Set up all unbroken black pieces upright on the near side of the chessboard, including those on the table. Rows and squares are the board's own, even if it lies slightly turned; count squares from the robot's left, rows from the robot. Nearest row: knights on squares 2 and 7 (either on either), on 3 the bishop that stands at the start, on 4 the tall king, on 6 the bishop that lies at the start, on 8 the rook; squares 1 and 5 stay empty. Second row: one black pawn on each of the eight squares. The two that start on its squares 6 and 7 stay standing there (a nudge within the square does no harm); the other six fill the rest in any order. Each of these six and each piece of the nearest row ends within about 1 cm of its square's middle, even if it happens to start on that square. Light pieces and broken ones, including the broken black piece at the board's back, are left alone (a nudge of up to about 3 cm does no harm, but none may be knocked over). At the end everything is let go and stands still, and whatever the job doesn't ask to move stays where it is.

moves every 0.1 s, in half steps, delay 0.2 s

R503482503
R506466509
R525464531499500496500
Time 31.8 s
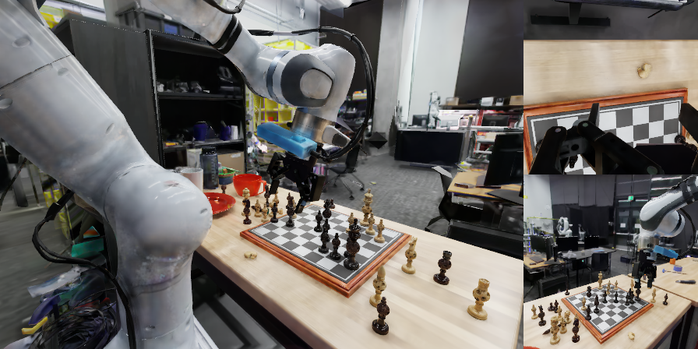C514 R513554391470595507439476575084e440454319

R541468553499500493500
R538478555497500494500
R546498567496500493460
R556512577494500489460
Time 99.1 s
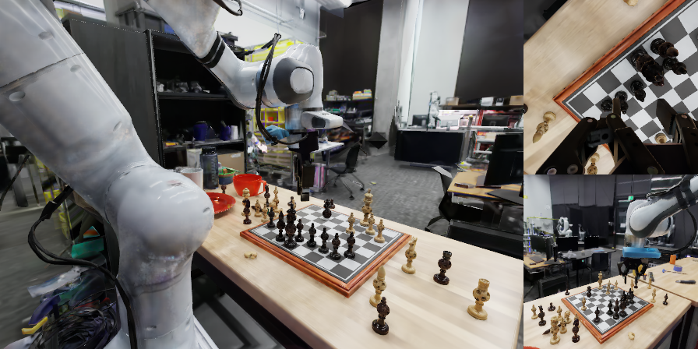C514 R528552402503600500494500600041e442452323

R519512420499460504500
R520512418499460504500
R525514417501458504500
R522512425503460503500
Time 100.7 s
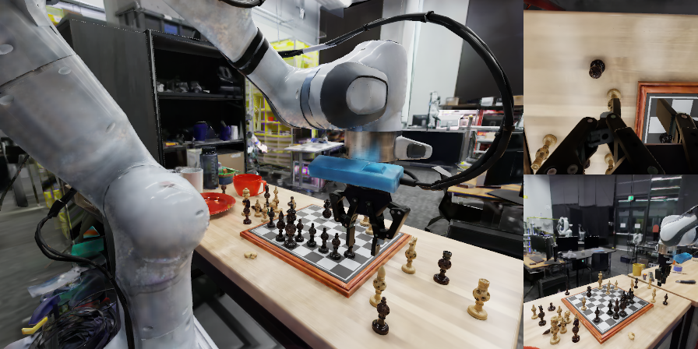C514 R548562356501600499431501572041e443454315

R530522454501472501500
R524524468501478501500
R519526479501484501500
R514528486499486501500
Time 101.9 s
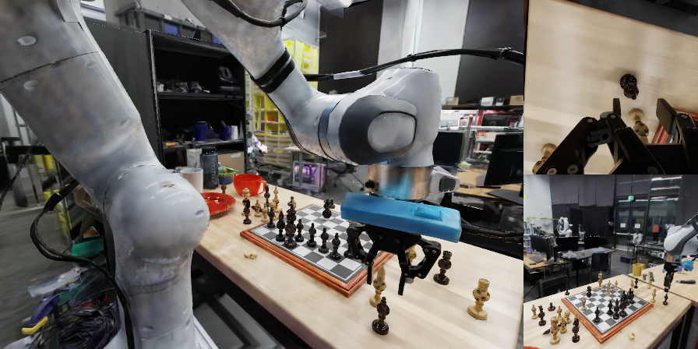C514 R554573345501600499418502557041e452452319

R503504503503494500500
R504502501503494500500
R504502501503494500500
hold
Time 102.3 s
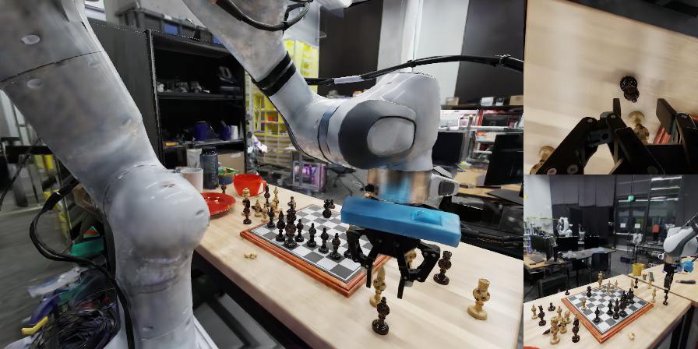C514 R554574345501600498417501556041e453452319

hold
hold
hold
hold
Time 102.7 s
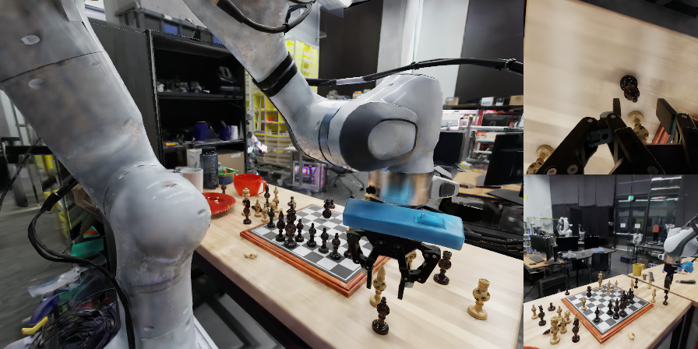C514 R554575345501600499416501554041e453452319

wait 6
R499524499
R497548497
R497562497
R496568499
R496556501
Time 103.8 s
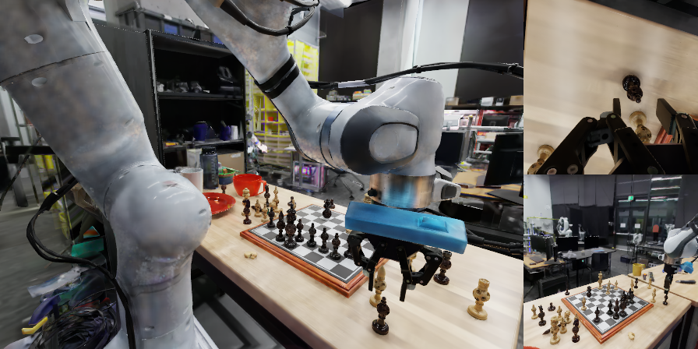C514 R555577344501600500416501554041e455452319

R496540504
R496524507
R494514508
R494510508506502500494
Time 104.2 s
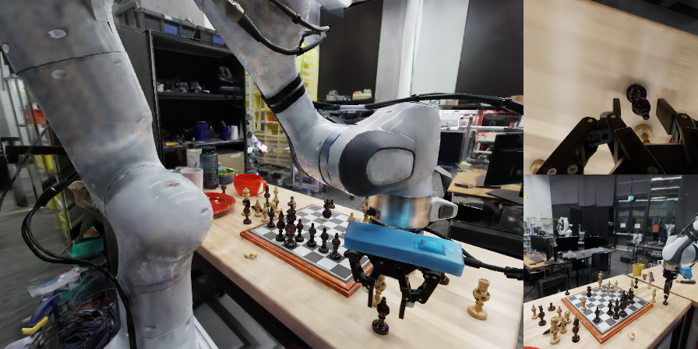C514 R555584344501600498416502554041e460451323

R493508507506502500494
R494508506504502501488
R494506503503502500493
R497504503501500501465
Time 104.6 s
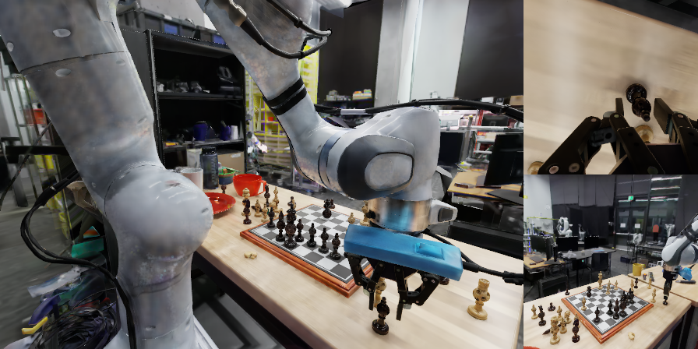C514 R554585344501600499416501554035e461451324

R499502501500500500471
R499476501500500500475
R500452503500500500480
R489420525500496500480
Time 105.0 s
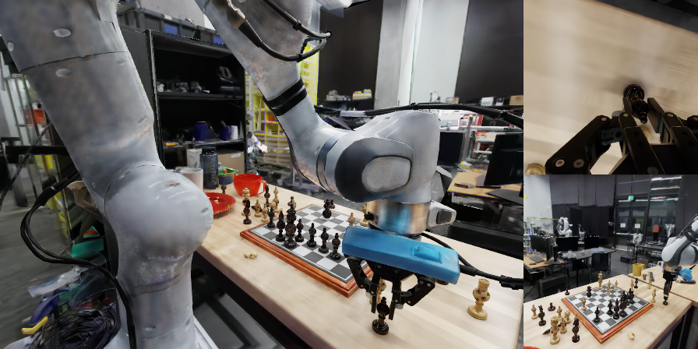C514 R554586345500600500416500554020e461451324

R476394547499492501480
R466394562499486501490
R459406569497484500490
R454422568497484500490
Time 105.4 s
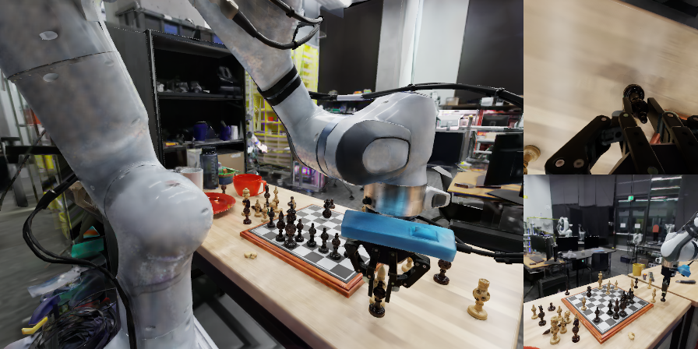C514 R553578350500600501414500550020e457451321

R463448545496490501490
R463456548496488501490
R460460553496486501490
R454458568496482501490
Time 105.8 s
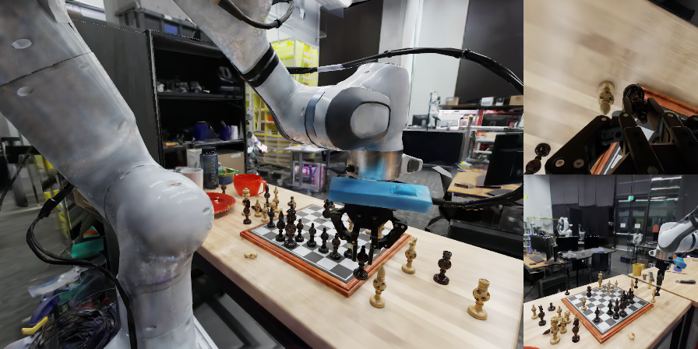C514 R549569361501600502409500541020e449453316

R460464551496488501490
R459462552496488501490
R459460555496486501490
R453454566496482501490
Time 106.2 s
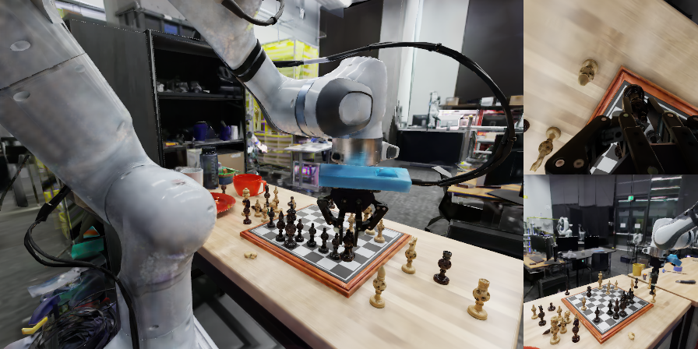C514 R545565370501600502405501531020e448454314

R463460548496488501490
R466458551496486501490
R466456554494486503490
R463450565494482503490
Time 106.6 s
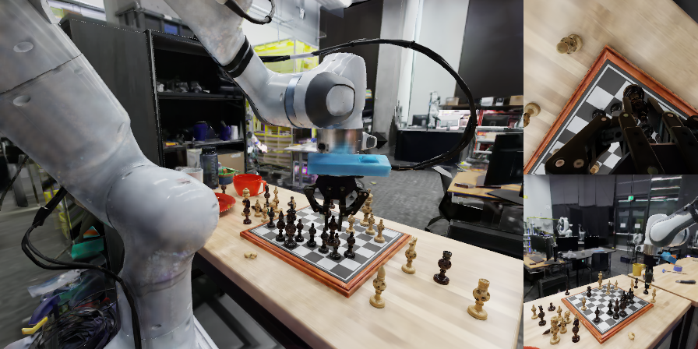C514 R539562380501600502402501522020e448454313

R471456548494486503490
R470456549493484501490
R470456552493484501490
R464454563493480501490
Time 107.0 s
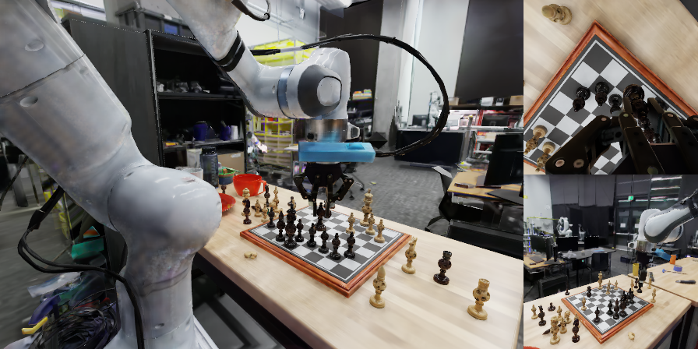C514 R535558390501600503401500513020e449454313

R473462546493484501490
R474462551493482501490
R474460554493480501490
R470456566493478501490
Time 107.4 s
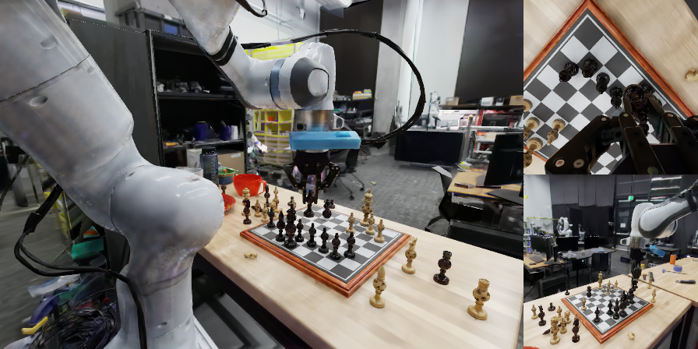C514 R530553400501600503400501503020e451454313

R476464549493484501490
R476464552491482503490
R474462556491480503490
R470458566490478501490
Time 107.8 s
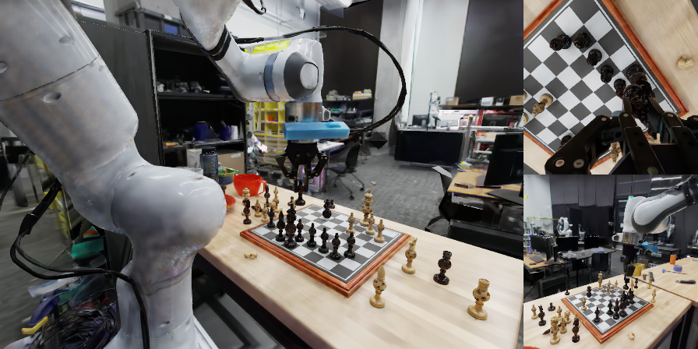C514 R525549409501600504400501493020e453453315

R477464551492484500490
R476468555492482500490
R473472561492480500490
R470474566491478503490
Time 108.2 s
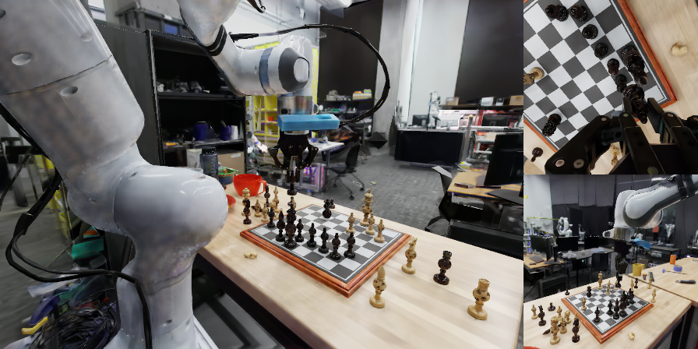C514 R521545419501600504401502483020e456452319

R470496566490476501490
R471518562490476501490
R484550541492476500490
R494572525494476500490
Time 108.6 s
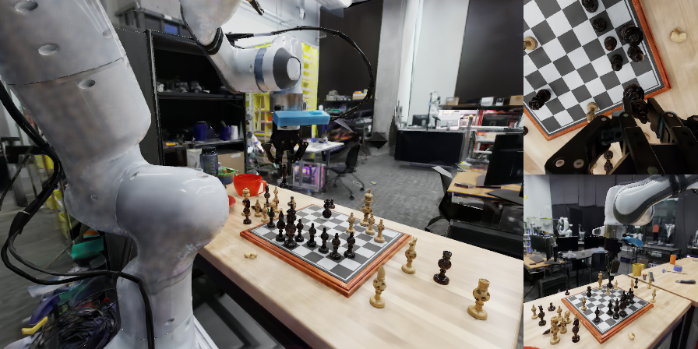C514 R516544428500600503404501472020e458451325

R503580511496478499490
R503564503497484500490
R501554499497490500490
R501544499500494500490
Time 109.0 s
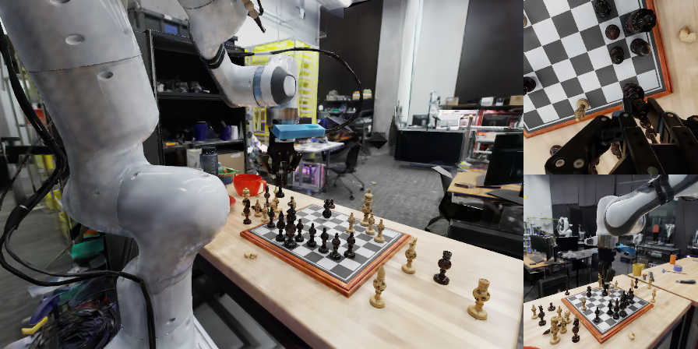C514 R515554433500600501408500461020e461450332

R501538499500494500490
R499536499
R499530499
R497524500500496500490
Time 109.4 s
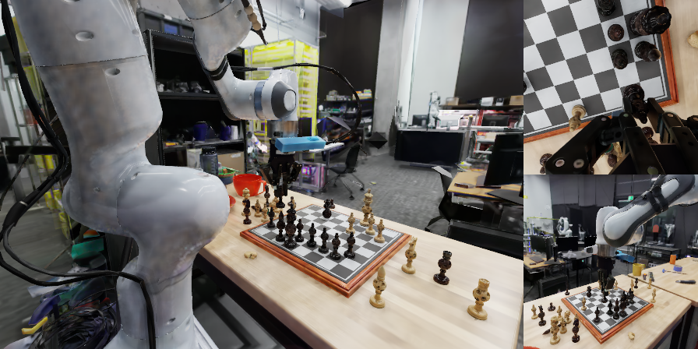C514 R515561433500600500410500457020e462449336

R497520500
R500518500
R500518500
R499518499
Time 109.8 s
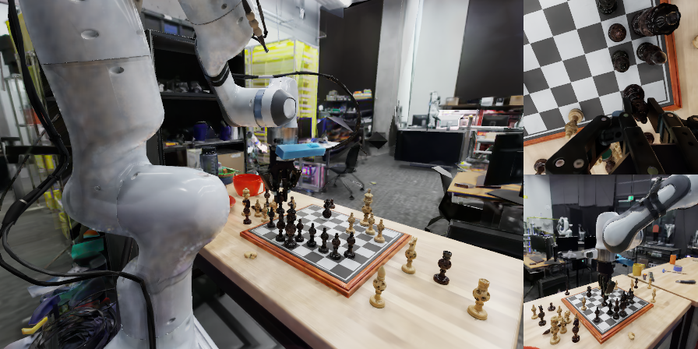C514 R515566432500600500411500455020e463449338

R497512500
R497506500
hold
hold
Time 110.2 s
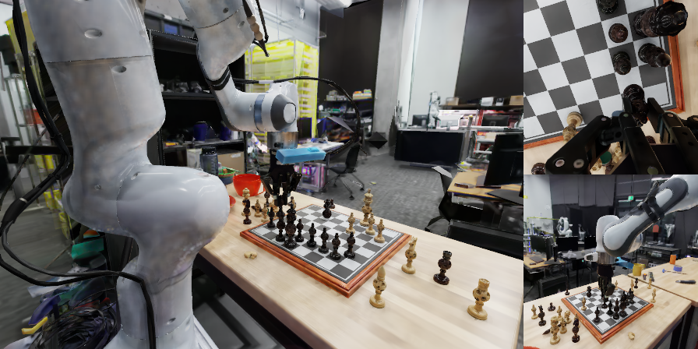C514 R515568432500600500411500455020e464449339

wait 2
R499528499
R500556497501498499490
R500570497
R500572497
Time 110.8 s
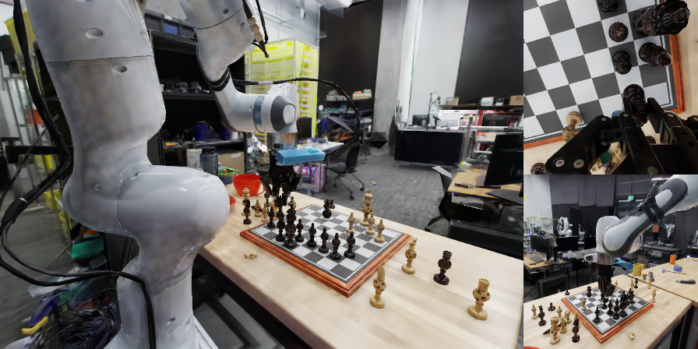C514 R515570433500600500411500455020e464449340

R500552500
R501534501
R501516501
R501508501
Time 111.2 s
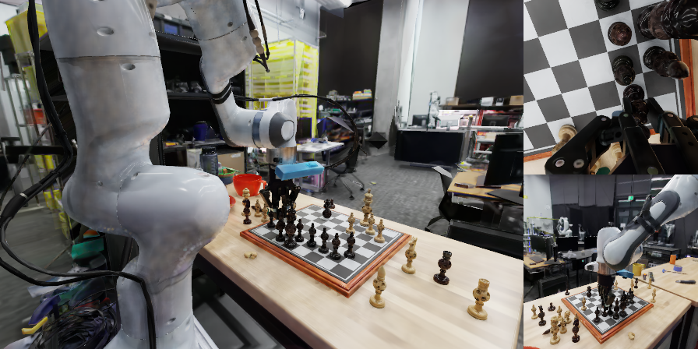C514 R515579432500600500411501454020e465450345

hold
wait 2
R500504500
R500506500499500501514
R500508500499500501514
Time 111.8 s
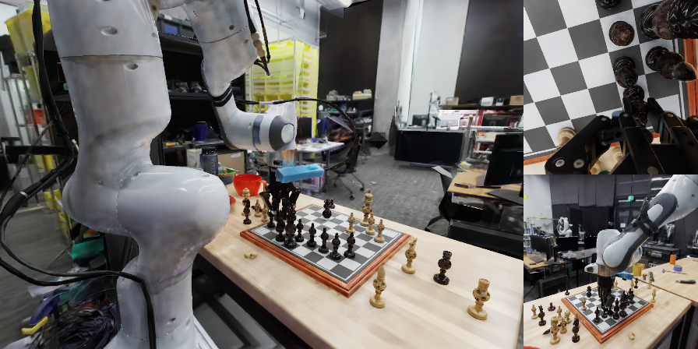C514 R515580432500600500411501454020e466450346

R500488500500500500514
R501468501499500499507
R501434501
R500404500
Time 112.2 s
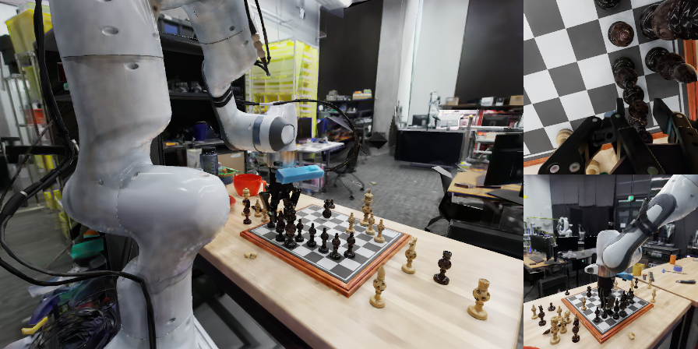C514 R515581432500600500411500454034e466450346

R499376496
R497360491
R503354483496500499540
R510354473494502497540
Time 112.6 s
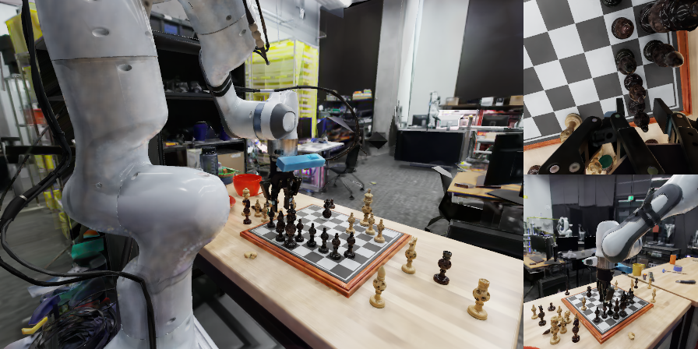C514 R515570434499600502411500454034e464450341

R531370452493502496540
R550384434493502496537
R554418430493502496528
R550446434493502496518
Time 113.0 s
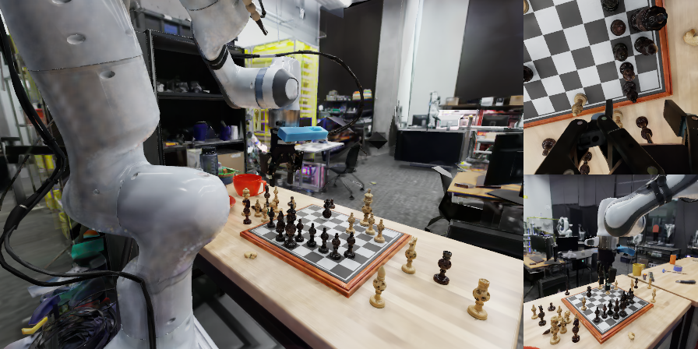C514 R516551433498600503411500454061e461450331

R540466444493502496509
R530478454490500496500
R524482459490500496500
R521482462492500497500
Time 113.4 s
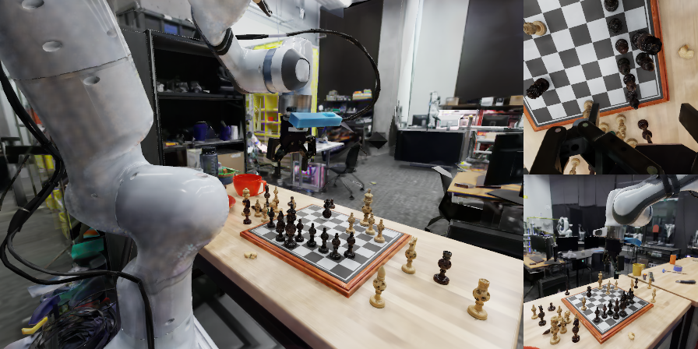C514 R522544426499600504411500454084e459450326

R523480463492500497500
R524478462493500496500
R524478462493500496500
R520478466493500496500
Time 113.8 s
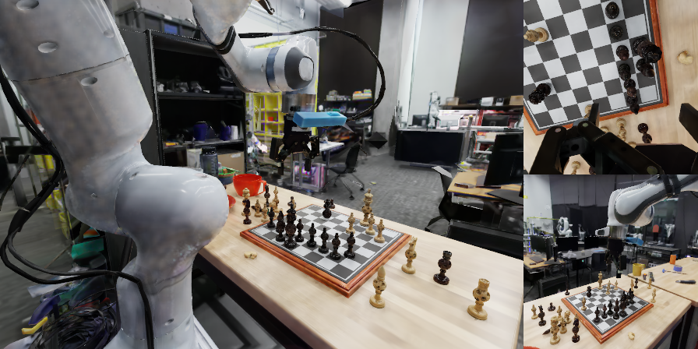C514 R524544424498600503411500454084e459450325

R514480469492500497500
R510482473490500496500
R510484476490500496500
R511484477490500496500
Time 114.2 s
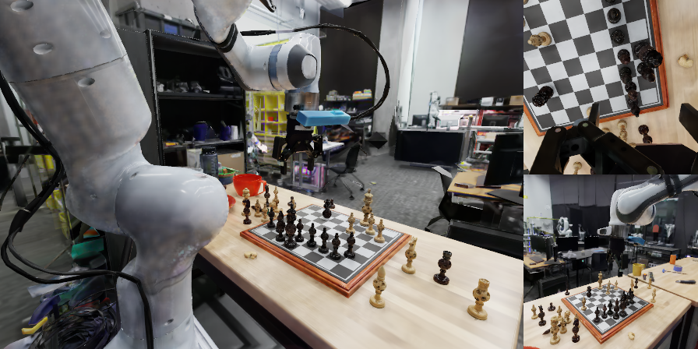C514 R525543422498600504411500454084e459451324

R510484479493502496500
R509486483494502497500
R504490487
R501494493
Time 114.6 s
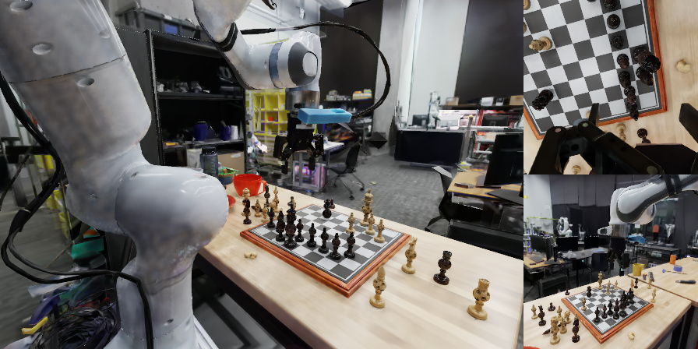C514 R526542421499600501411500454084e459451324

hold
hold
hold
hold
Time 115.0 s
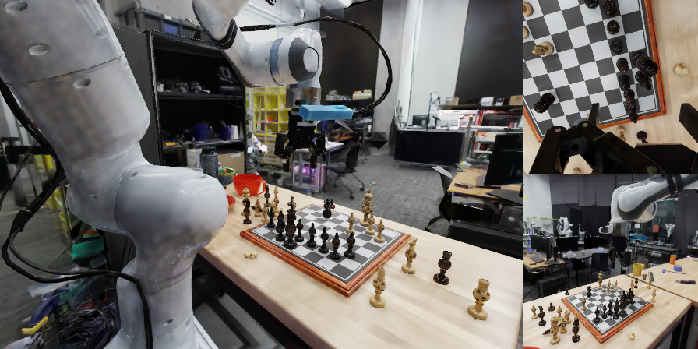C514 R527541419500600500411500454084e458451323

hold
hold
hold
hold
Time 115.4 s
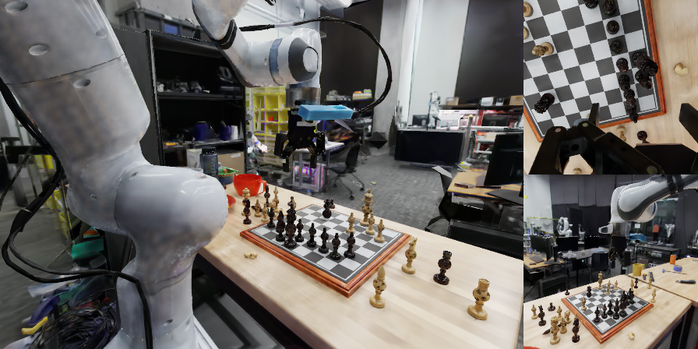C514 R527541419500600500411500454084e458451323

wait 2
R499486507
R497468511
R490470541500506500500
R483476568500512500500
R481488575500514500500
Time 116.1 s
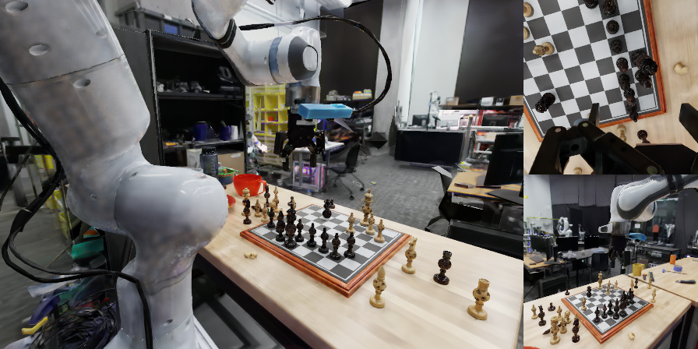C514 R526539420500600500411500455084e458451324

R475508589499520504460
R475520597500526506460
R477526602501530504462
R480530610503534503473
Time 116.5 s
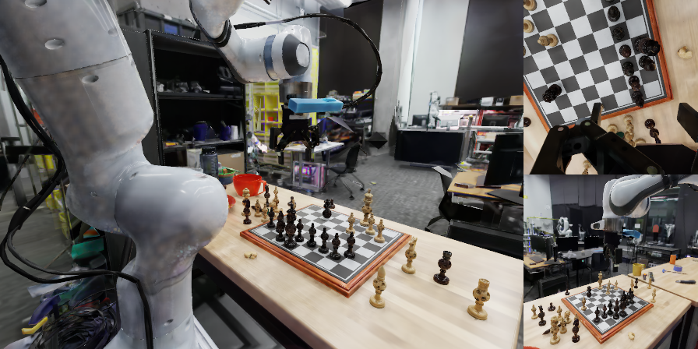C514 R524537428502600499408502462076e459450329

R481532614504536504482
R481530612504536504492
R482530613506536503500
R482530613506536503500
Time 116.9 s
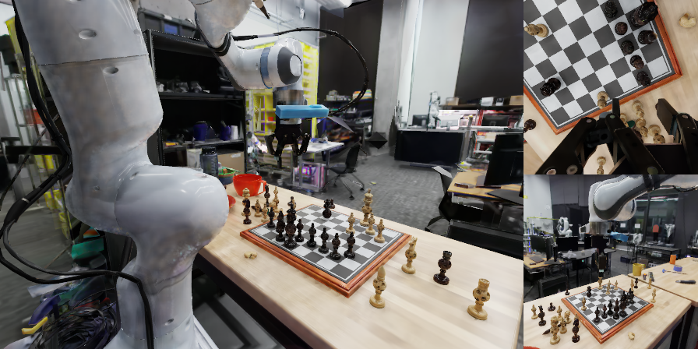C514 R520541440502600498403501477043e462449339

R481530612506536503500
R479530613506536503500
R479530616506536503500
R479530613506536503500
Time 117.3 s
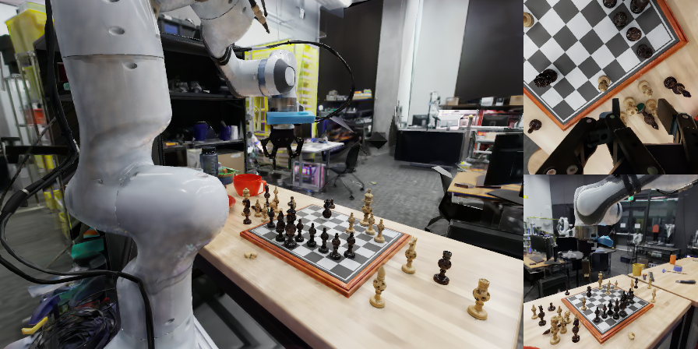C514 R517546453501600498400501495043e465450350

R481532614506536503500
R481532614504536501500
R481532612504536501500
R479532616506536503500
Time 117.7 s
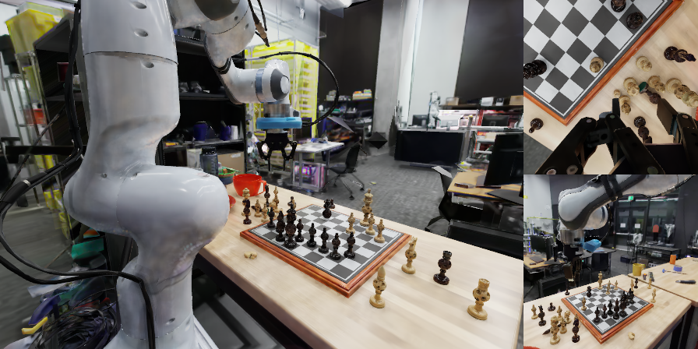C514 R514550466502600498401502513043e467453361

R478534617506538503500
R479534613506536503500
R479538613506536503500
R481540606504534501500
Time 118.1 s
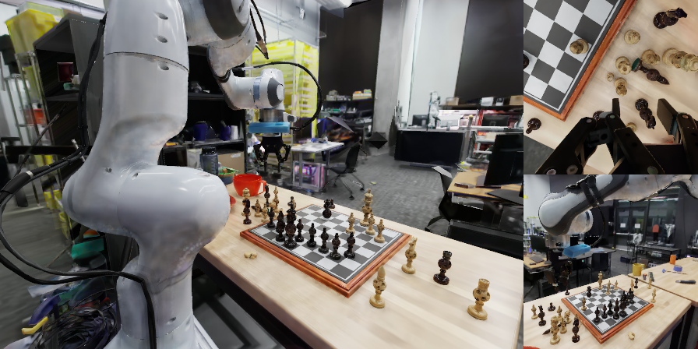C514 R510554480502600498405502531043e469457372

R482540599504530501500
R485534582503524503500
R490536564504518504500
R494534545504512504500
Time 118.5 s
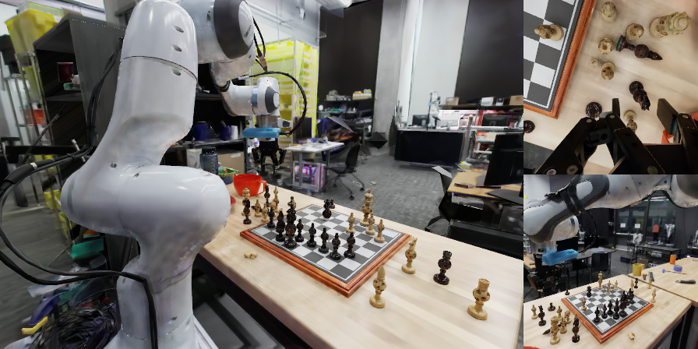C514 R508559492502600498411503545043e470462382

R496532532504510504500
R494530528506508503500
R494526525506506503500
R494524525506506503500
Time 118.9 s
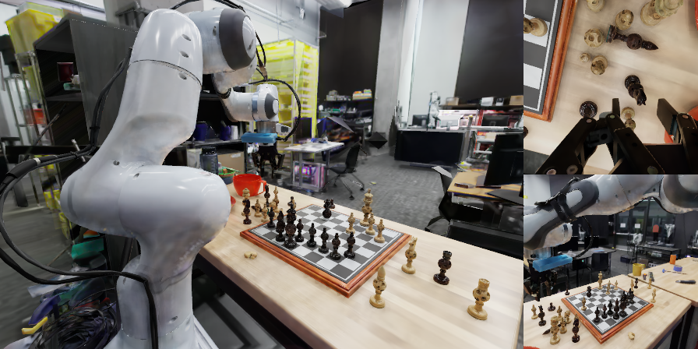C514 R507564496501600497414503551043e471466387

R493522524506504503500
R493522524506504503500
R493520524504504501500
R493514521504504501500
